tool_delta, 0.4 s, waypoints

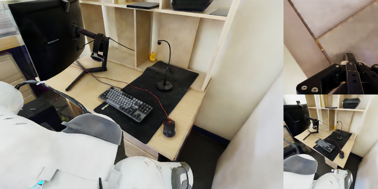R 149 756 460, 21 24 95, -76 -57 31, 0. Camera 631, 0 63 77, 100 -1 0

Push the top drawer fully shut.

R508497521497500500501
